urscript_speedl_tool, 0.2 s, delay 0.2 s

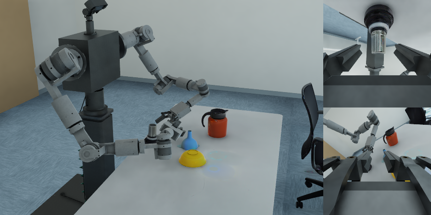R 78 746 1757, 21 27 94, 82 47 -32, 30. L -12 863 2066, -81 45 -39, 45 5 -89, 73. Camera 976, 0 34 94, 100 0 0

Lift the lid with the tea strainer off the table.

speedl(in_tool([0.000, 0.000, 0.000, 0.00, 0.00, 0.00]), a=5) # right
rq_move(147) # right
speedl(in_tool([-0.002, -0.008, 0.133, -0.14, 0.00, -0.07]), a=5) # left
rq_move(19) # left
